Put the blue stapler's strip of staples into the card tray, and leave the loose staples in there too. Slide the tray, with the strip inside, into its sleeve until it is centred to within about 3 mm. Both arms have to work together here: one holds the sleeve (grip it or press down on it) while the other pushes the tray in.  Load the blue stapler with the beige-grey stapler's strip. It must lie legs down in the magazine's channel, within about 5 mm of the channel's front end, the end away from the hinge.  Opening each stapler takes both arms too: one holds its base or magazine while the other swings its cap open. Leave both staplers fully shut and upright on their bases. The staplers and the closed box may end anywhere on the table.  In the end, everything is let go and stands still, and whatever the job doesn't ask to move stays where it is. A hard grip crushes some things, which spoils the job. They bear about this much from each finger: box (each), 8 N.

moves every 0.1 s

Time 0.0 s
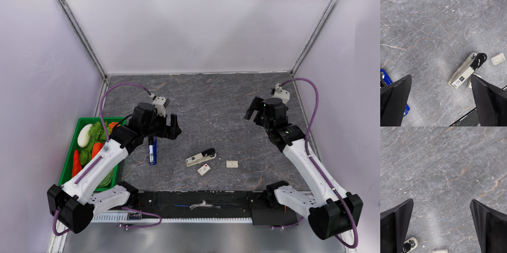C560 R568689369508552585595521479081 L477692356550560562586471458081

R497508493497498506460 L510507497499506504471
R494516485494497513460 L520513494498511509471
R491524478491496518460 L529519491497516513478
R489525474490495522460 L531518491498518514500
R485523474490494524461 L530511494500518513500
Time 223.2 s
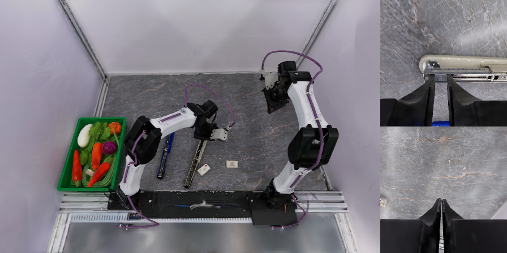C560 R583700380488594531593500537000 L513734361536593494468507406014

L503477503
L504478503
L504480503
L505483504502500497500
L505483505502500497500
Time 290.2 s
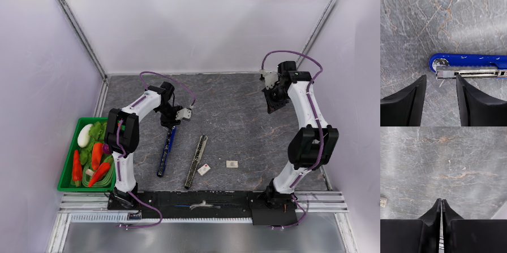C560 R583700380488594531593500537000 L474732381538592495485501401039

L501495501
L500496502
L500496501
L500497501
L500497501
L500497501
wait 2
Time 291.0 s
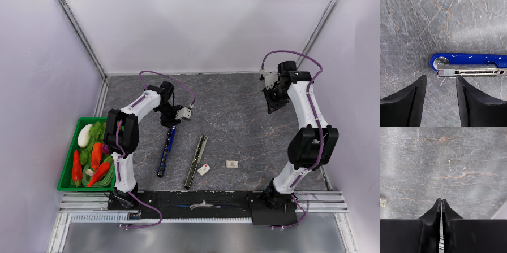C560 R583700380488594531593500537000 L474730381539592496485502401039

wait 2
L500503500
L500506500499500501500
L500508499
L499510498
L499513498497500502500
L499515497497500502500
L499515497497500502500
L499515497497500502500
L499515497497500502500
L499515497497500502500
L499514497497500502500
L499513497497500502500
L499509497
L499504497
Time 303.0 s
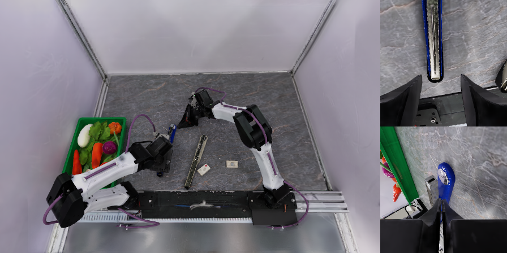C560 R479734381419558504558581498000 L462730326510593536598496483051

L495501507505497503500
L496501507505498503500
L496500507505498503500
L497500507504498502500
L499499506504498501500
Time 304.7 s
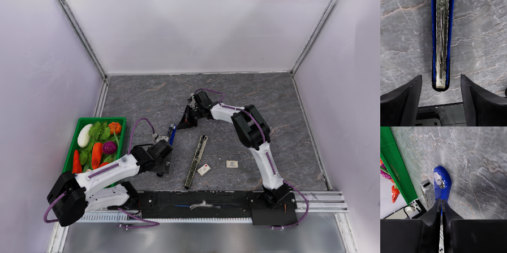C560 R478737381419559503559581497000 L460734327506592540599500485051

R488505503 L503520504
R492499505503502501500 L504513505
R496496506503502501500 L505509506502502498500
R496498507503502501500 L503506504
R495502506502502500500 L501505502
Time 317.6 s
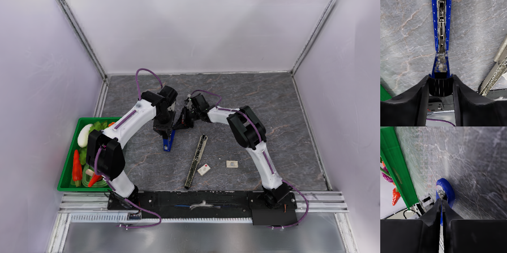C560 R473740382416554506554584500000 L467712360502598520599502483027

R505511497498501496500 L501510505496500499500
R506511497498501496500 L500509502496500499500
R505510497498501496500 L500508500496501500500
R505510497498501496500 L500508499496501499500
R505511497498501496500 L500508499496501499500
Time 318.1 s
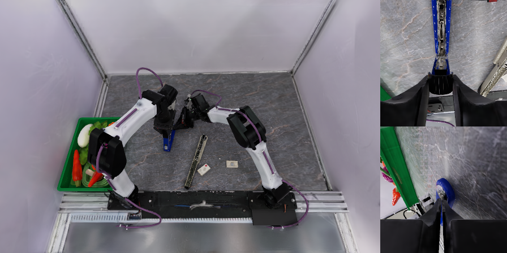C560 R473740382416554506554584500000 L467713361502598520599502483027

R505511497498501496500 L499508498496500499500
R505510497498501496500 L500508498496500500500
R505510497498501496500 L500507496497501500500
R505510497498501496500 L500506494496501500500
R505511497498501496500 L499505492496500500500
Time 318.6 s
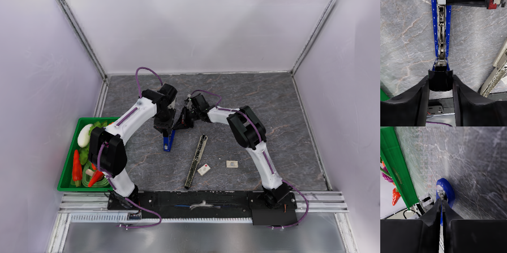C560 R473740382416554506554584500000 L467714363503598520599501483027

R505511497498501496500 L499505492496500501500
R505510497498501496500 L499505492497500501500
R505510497498501496500 L499505492497500501500
R505510497498501496500 L498504492497500501500
R506510497498501496500 L500506501497500501500
R505510497498501496500 L501507508
R505510497498501496500 L502507509
R505510497498501496500 L502508510
R505510497498501496500 L502505508
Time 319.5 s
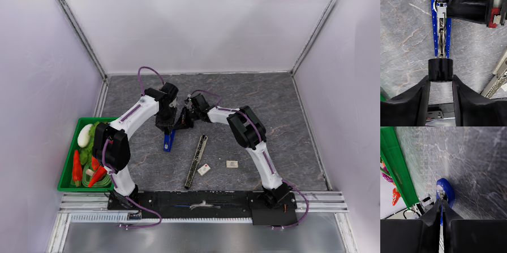C560 R473740382416554506554584500000 L468717367502598520599501484027

R505510497498501496500 L501503505499501500500
R505511497498501496500 L501500503
R505510497498501496500 L501500503
R505510497498501496500 L501500503
R505510497498501496500 L501501504
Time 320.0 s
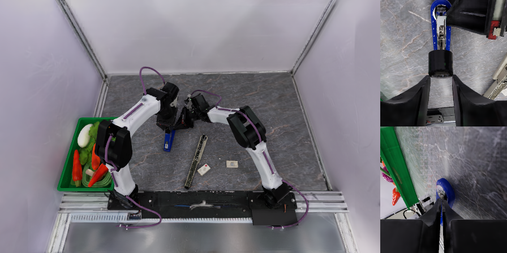C560 R473740382416554506554584500000 L469719370503598520599501483027

R505510497498501496500 L501501505
R505511497498501496500 L501499503
R505510497498501496500 L500496501
R506511497498501496500 L500493499
R505511497498501496500 L499492497
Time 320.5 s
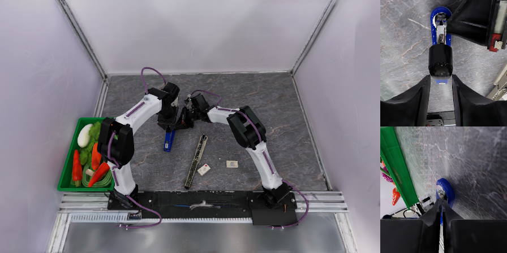C560 R473740382416554506554584500000 L469722372502598520599501483027

R505510497498501496500 L499491497
R505511497498501496500 L499491497
R506511497498501496500 L499491497
R505511497498501496500 L499491497
R505510497498501496500 L500492497
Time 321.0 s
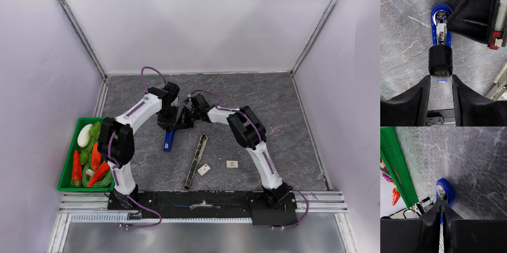C560 R473740382416554506554584500000 L469721371502598519599501483027

R505510497498501496500 L500494498
R506511497498501496500 L501495500
R506511498498501496500 L501496501
R506510498498501496500 L501496501
R506510498498501496500 L501497501
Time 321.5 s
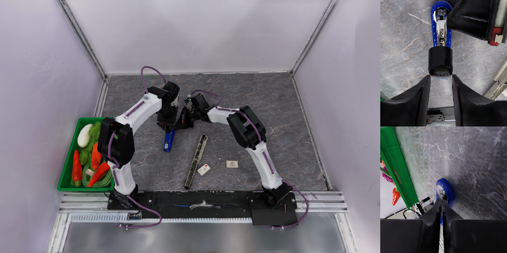C560 R473740382416554506554584500000 L469720371502598518598501483027

R506511497498501496500 L501497501
R505510497498501496500 L501497501
R506510497498501496500 L501497501
R506511498498501496500 L501497501
R506510497498501496500 L501498501
R505510497498501496500 L501498502
R506511497498501496500 L501498502
R506510498498501496500 L501499502
R505510497498501496500 L501499502
R506511497498501496500 L501500502
R506510497498501496500
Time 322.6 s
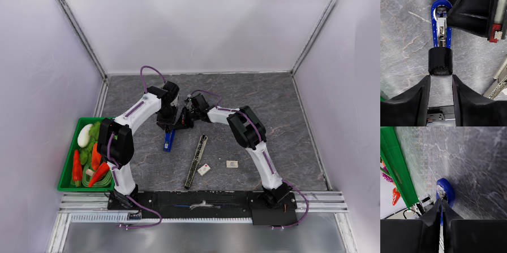C560 R473740382416554506554584500000 L468720370502598518598501483027

R506511498498501496500
R506510498498501496500
R506510497498501496500 L501505505501499500500
R505511497498501496500 L502508509502499500500
R506511497498501496500 L502508508
R506511498498501496500 L502511511
R506510498498501496500 L503514513
R506511497498501496500 L503516515
R506510498498501496500 L503518516503500499500
R506511497498501496500 L504520518503500499500
R505510498498501496500 L504522519503499499500
R505510497498501496500 L504522519503499500500
R506510498498501496500 L504521518503499500500
R506510498498501496500 L503519516
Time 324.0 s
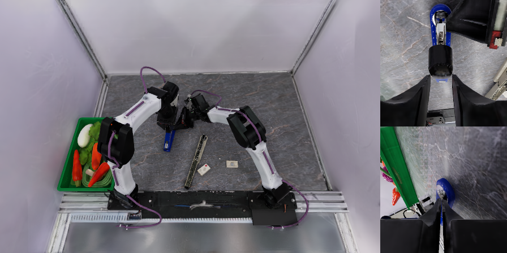C560 R473740382416554506554584500000 L469721371503598518598500482027

R506510498498501496500 L503518515
R505510498498501496500 L503517514
R505510498498501496500 L503516514
R505510498498501496500 L503516514
R506510498498501496500 L503515513
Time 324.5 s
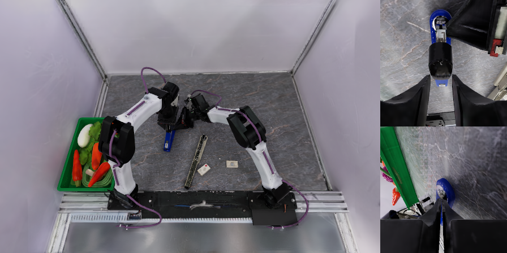C560 R473740382416554506554584500000 L469724373504598519598500482027

R505510498498501496500 L502510509
R505510498498501496500 L501504505
R505510498498501496500 L498502498499499502505
R506510498498501496500 L496502493497499502500
R505511498498501496500 L500500500500500500500
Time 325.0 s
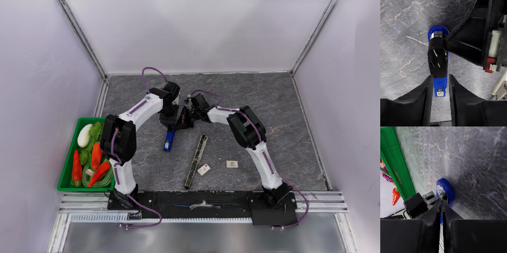C560 R473740382416554506554584500000 L471725377505597523598499482019

R505510498498501496500 L500500500500500500505
R506510498498501496500
R505510498498501496500
R506510498498501496500 L500500499500500500505
R506510498498501496500
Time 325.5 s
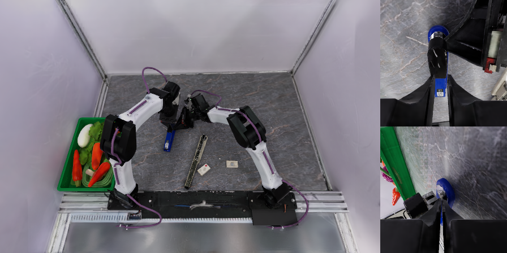C560 R473740382416554506554584500000 L471725377506597524598499482014

R505510498498501496500
R505510498498501496500 L500500499500500500505
R506510498498501496500
R506510498498501496500
R505510498498501496500 L500499500500500500505
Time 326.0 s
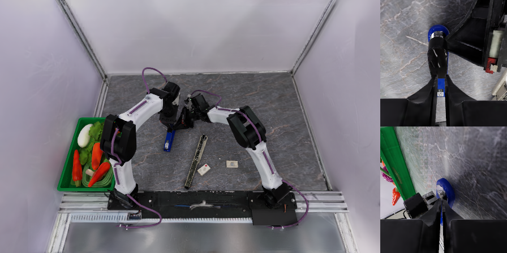C560 R473740382416554506554584500000 L471725377505597523598499482006

R505510498498501496500
R506510498498501496500
R505510498498501496500 L500499500500500500505
R506510498498501496500
R505510498498501496500
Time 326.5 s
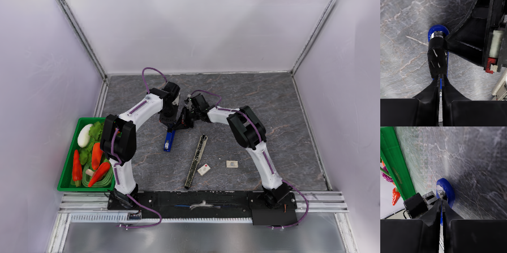C560 R473740382416554506554584500000 L471725377505597523598499482000

R505510498498501496500 L500499500500500500505
R505510498498501496500
R504507499498501497490 L500499500500500500490
R503504499499500498500
R502500500499500499500
R501497501500500500500
R501497501
R501497501
R508497500
R515497500
R523494499 L500499505
R530492499 L499498508500499501500
R526492500 L499498508
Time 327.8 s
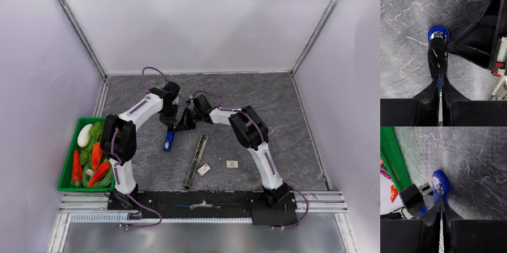C560 R475740380416555505555584501000 L471725377506597524598499482000

R526489503 L499500510
R520478507502500503500 L497502508500498502500
R521477507502500503500 L496503509500498502500
R519476508502500504500 L496502509500498502500
R516474509503500504500 L496501507
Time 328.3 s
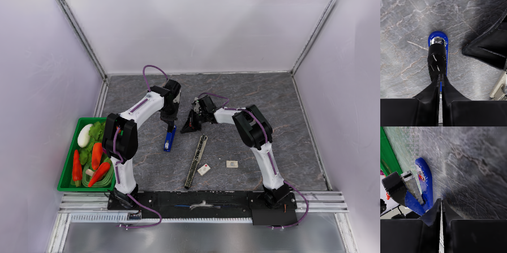C560 R483742378418558503558582498000 L472724380505597524598499482000

R513473509504500504500 L496502506
R512471509504501505500 L495502504
R512470510504501505500 L495502504
R511468510504501506500 L495502504
R507468512504500506500 L496502503
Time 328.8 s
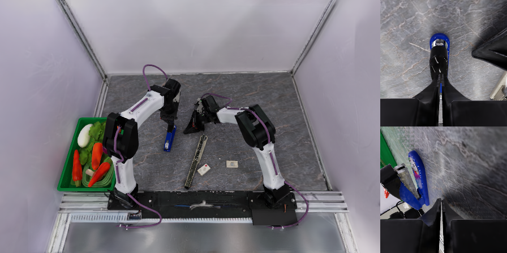C560 R487742377420560502560580496000 L471725381504597524599500483000

R504468512505500507500 L497501502
R502468513505500507500
R501468513506500507500
R501468513506500507500
R501468513506500507500
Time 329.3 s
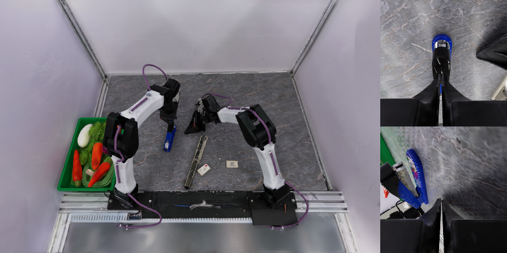C560 R489742377420561502560580496000 L470725381503597524599500484000

R500469513506500507500
R497470512506500508500
R492472509506499508500
R490478505504498507500
R491487502503498505500
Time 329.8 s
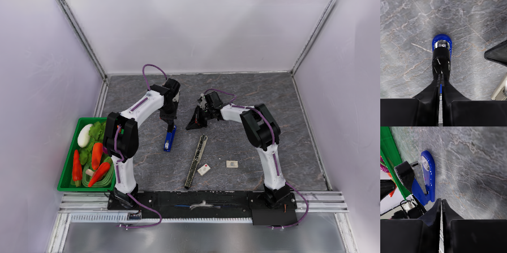C560 R490736380418558505558582498000 L470725381503597524599500484000

R493493501501499504500
R494495502
R496497502
R498499502
hold
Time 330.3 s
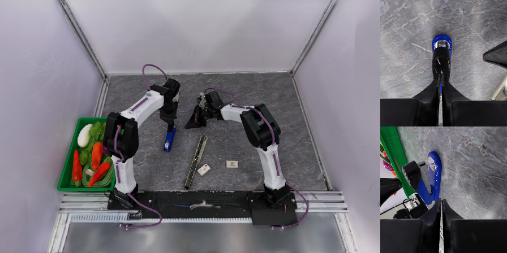C560 R489734380417555506555584499000 L470725381503597524599500484000

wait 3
R500503500
R500503499
R500503499
R501503499
R500503499
R500503499 L500504499
R501503499 L500507500
R501503499 L501511500
R501503499 L501514500
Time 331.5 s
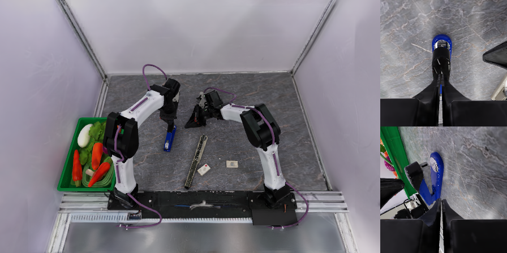C560 R489734381416554506555584500000 L471725381504597524599500484000

R501503499 L500513499
R501503499 L500515498
R500503499 L500515498
R500503499 L500514499
R500503499 L500515499
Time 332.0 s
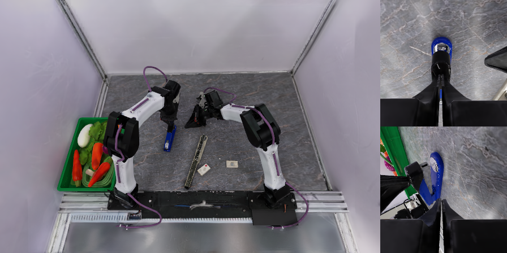C560 R489734381416554506555584500000 L471728381504597524599500484000

R501503499 L501515499
R501503499 L500514499
R500503499 L500512498
R500502499 L500511498
R500502500 L500511498
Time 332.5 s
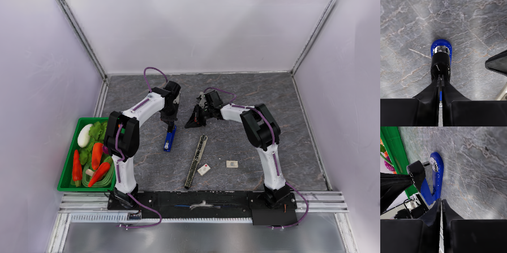C560 R489734381416554506555584500000 L471729382504597525599500484000

R500502499 L500510498
R500502499 L500510498
R501502500 L500509498
R501502499 L500507497
R500502499 L500506497
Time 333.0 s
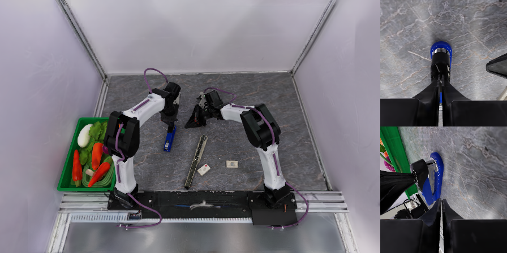C560 R489734381416555506555584500000 L471730382504597526599500484000

R500502499 L499505497
R500502499 L499504497
R500502499 L499504497
R500502499 L499504497
L499504497
L499504497
L499504497
L499504497
L500504497
L499502497
L499499497
L499497497
L499495497
L499492497
L499490497
L499488497
L499485497
L499479497
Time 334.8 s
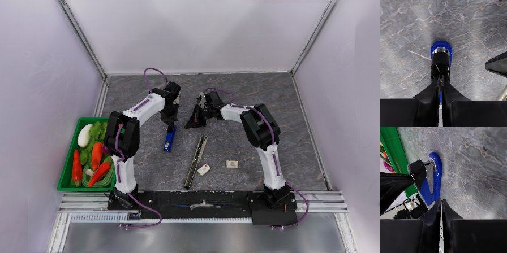C560 R489734381417555506555584499000 L471730382504597525599500484000

L499474497
L500470497
L500466498
L501470499
L501475500
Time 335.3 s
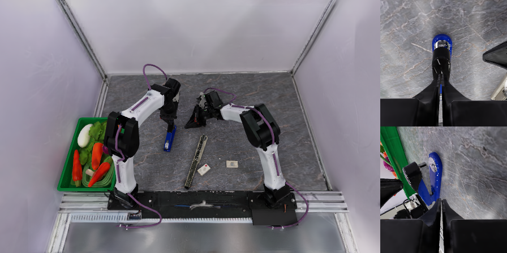C560 R489734381417555506555584499000 L470725381503597523599501484000

L501481499
L501482500
L502482501
L502481502
L502483502503500499500
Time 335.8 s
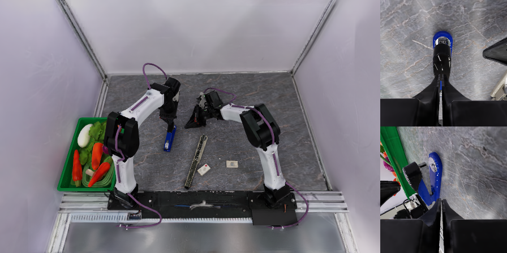C560 R489734381417555506555584499000 L470723381502597522599501484000

L502486501
L501490500
L501492500
L501492501
L501494502
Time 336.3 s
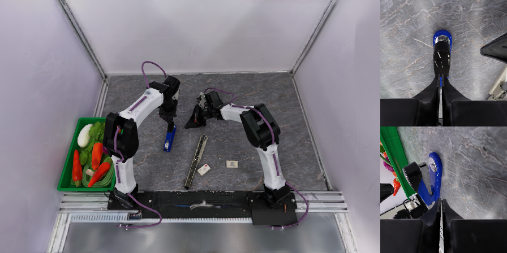C560 R489734381417555506555584499000 L470721381503597524599501485000

L500497501
hold
L500502501
L500503501
L500502501
L500502501
L500502501
L500502501
L500502500
L501502500
R501491500 L506503486501501499540
R502481499 L510503472502502498540
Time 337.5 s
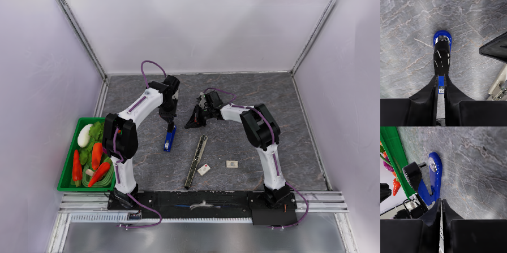C560 R489734381417555506555584499000 L470720381503597525599501485005

R502474499 L514504462503502498540
R510470496501501500500 L516500457504503497515
R517466494503502501500 L518498460506502496511
R522463493505503502500 L515502462505501497505
R530469489505504502500 L515504461504500497500
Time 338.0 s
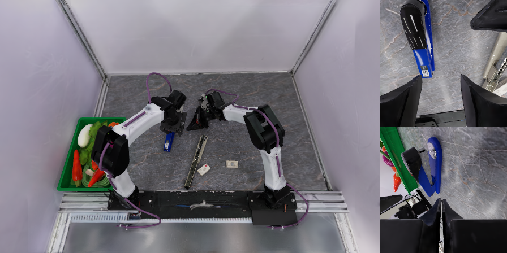C560 R492731375418557504557582496000 L477720363507596528598499479051

R538477490506506501500 L515505461504500497500
R541484490506506501500 L514506461504500498500
R540485491507506501500 L514506460504500498500
R537483493509506502500 L514505460504499498500
R535483493510505502500 L512506461504499498500
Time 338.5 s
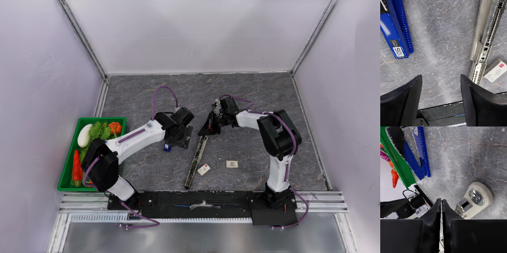C560 R507730367420559509558581489000 L484720346511594532597497474051

R533486494509505502500 L512507460504499498500
R530490496509504501500 L512507460504499498500
R528493497508503501500 L511507462503498498500
R521502498506502501500 L511507461503498498500
R514509500504501501500 L510508461503497498500
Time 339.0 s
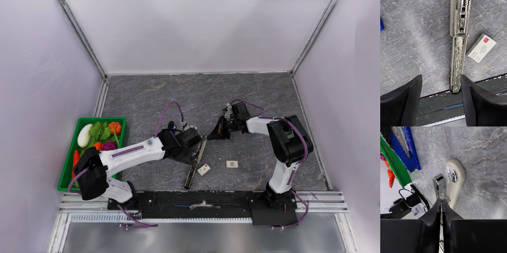C560 R517732363421560514559580487000 L490720330516592536595495470051

R508512501504500501500 L509509462504498499500
R505508503504500501500 L508511465503497500500
R504505504503500501500 L506513471503497501500
R504501505503500501500 L503514477503496502500
R504498506504500501500 L499514485502496502500
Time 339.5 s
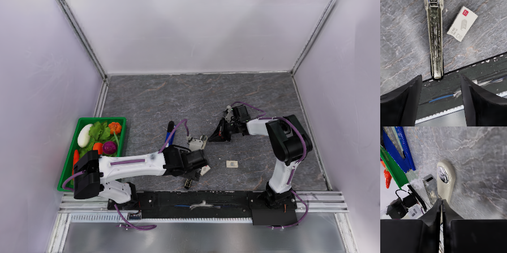C560 R518735362421560514559580488000 L495721316520590538594493467051

R504498505503500501500 L495518492502496504500
R504498505503500501500 L493522497501496506500
R503498504 L492524499501497507500
R501498502 L493524499501498507500
L493523498500499506500
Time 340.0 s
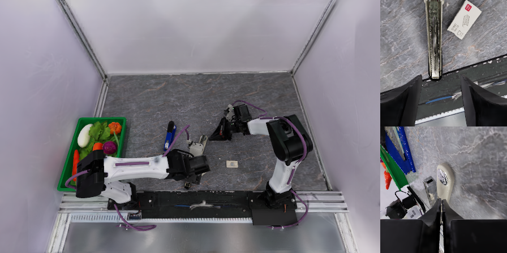C560 R519735364421559516559580490000 L496724314517591539595495470051

L493521499501499506500
L494521499501500506500
L493521499501500506500
L493518499500500505500
L492515500500499505500
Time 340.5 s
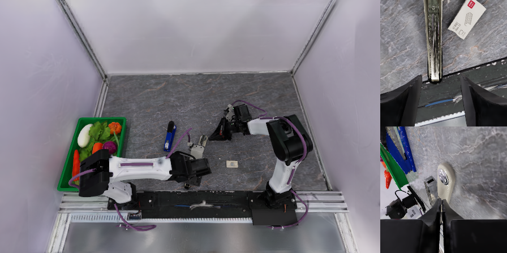C560 R519734363421559516558581490000 L496727313515591539595497470051

L493513501501499504500
L493512500501499504500
L493512500501500504500
L492512500500500505500
L492511500500500505500
